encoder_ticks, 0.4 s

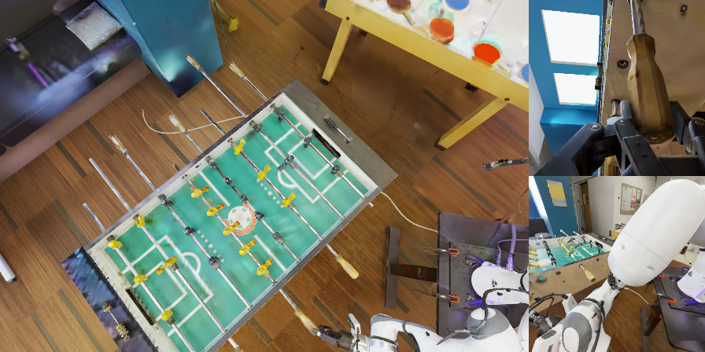R joints 36 67 -5 -80 -130 120 62, 775 317 74, 99 -15 -6, -7 -7 -99, 39. Camera 1045 -2 1396, 4 -25 -97, -99 -16 0
2453,2814,1995,1142,564,3417,2751,39

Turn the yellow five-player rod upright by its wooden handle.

2452,2927,2001,1252,536,3262,3004,0
